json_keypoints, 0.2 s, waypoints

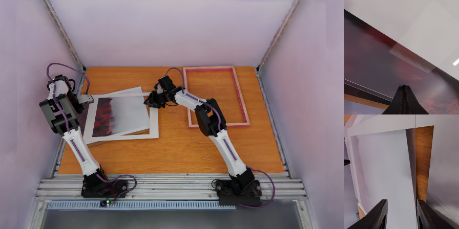R 454 135 36, 8 78 -63, 3 -63 -78, 29. L 410 516 21, 1 0 -100, -81 -59 -1, 0. Camera -163 4 967, 51 -1 -86, 0 -100 1
{"right": {"points": [444.1, 41.9, 110.9, 452.9, 150.5, 54.9, 454.4, 119.6, 16.8]}, "left": {"points": [408.5, 515.1, 140.7, 401.6, 509.6, 20.6, 417.8, 521.4, 20.8]}}

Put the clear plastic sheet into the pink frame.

{"right": {"points": [446.4, 48.7, 103.5, 455.8, 157.7, 48.2, 457.6, 126.6, 9.6]}, "left": {"points": [407.9, 517.4, 136.5, 399.8, 511.6, 16.5, 415.9, 523.4, 16.5]}}
